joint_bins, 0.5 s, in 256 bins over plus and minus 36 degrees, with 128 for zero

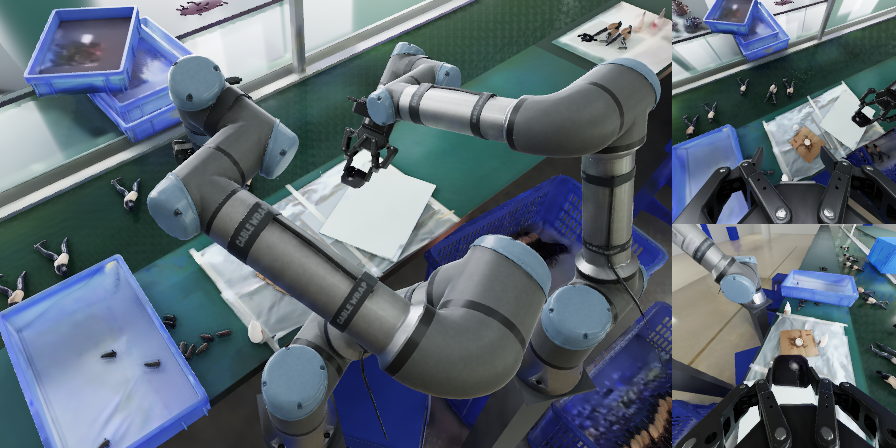R joints -63 -113 -88 -83 133 -111, 490 30 217, -47 52 -71, 74 67 0, 58. L joints -45 -54 -111 -86 71 41, 374 339 424, 46 -1 -89, 1 -100 1, 88. Camera -396 299 1096, 64 -16 -76, -24 -97 0

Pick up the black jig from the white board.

128 127 128 127 128 127 54 128 128 128 128 128 128 255
